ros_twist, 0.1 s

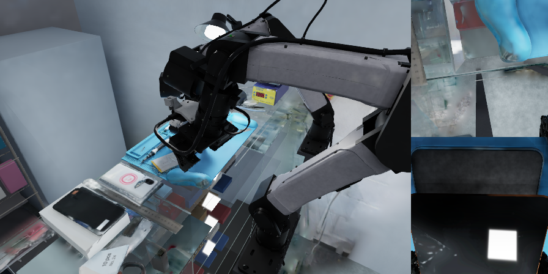R 350 16 36, 0 0 -100, 100 -3 0, 74. L 187 233 165, 29 -5 -96, -17 -99 0, 93. Camera -56 586 514, 44 -69 -57, -84 -54 0

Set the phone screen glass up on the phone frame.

right_twist: {linear: {x: -0.009, y: 0.019, z: -0.016}, angular: {x: 0.00, y: 0.06, z: -0.05}}
right_gripper: {position: 0.063}
left_twist: {linear: {x: 0.000, y: 0.000, z: 0.000}, angular: {x: 0.00, y: 0.00, z: 0.00}}
left_gripper: {position: 0.094}
